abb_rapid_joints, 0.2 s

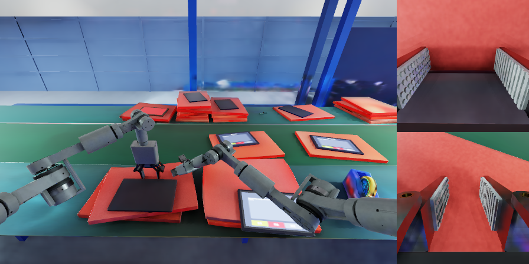R joints -39 104 71 -63 17 56 8, 682 98 64, 57 44 -69, 60 -80 -1, 32. L joints 14 86 -46 -50 -58 95 -48, 642 220 59, 8 0 -100, -1 -100 0, 64. Torso joints 77. Base. Camera 52 -2 638, 87 0 -50, 0 -100 0
T_ROB_R: MoveAbsJ [-39.4,103.7,70.9,-62.6,16.7,55.7,7.7], vmax, fine, tool0;
T_ROB_R: g_MoveTo 31.8;
T_ROB_L: MoveAbsJ [13.8,86.0,-45.8,-50.1,-57.8,95.1,-47.7], vmax, fine, tool0;
T_ROB_L: g_MoveTo 63.8;
Set_torso [77.3];
Set_base [0.0,0.0,0.0];

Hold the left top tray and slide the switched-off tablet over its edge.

T_ROB_R: MoveAbsJ [-38.4,104.3,71.1,-61.5,15.7,57.1,8.4], vmax, fine, tool0;
T_ROB_R: g_MoveTo 31.2;
T_ROB_L: MoveAbsJ [15.9,84.9,-46.5,-56.0,-57.3,97.1,-50.8], vmax, fine, tool0;
T_ROB_L: g_MoveTo 66.2;
